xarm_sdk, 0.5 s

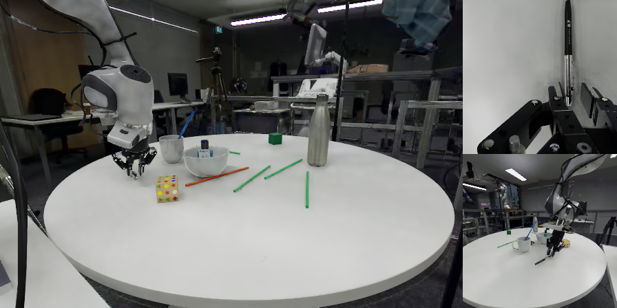R 444 146 21, 12 46 -88, 97 -26 0, 27. Camera 63 -576 289, 74 61 -27, 63 -77 -2
arm.set_servo_cartesian([444.0, 145.7, 21.0, -179.9, -28.2, 74.8])
arm.set_gripper_position(260)

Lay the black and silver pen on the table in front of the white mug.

arm.set_servo_cartesian([441.4, 133.5, 85.1, -179.7, -28.4, 74.8])
arm.set_gripper_position(767)
